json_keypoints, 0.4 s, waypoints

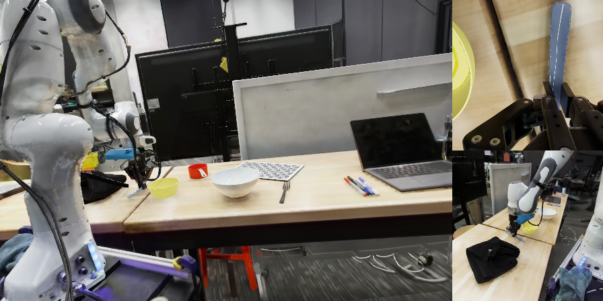R 448 143 19, 1 0 -100, 0 100 0, 14. Camera -378 -590 367, 90 37 -23, 35 -93 -12
{"arm": {"points": [446.5, 143.4, 139.2, 447.6, 126.0, 19.2, 447.5, 160.5, 19.2]}}

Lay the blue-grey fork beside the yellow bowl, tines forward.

{"arm": {"points": [447.1, 142.7, 145.3, 447.8, 117.4, 25.2, 447.3, 169.0, 25.4]}}
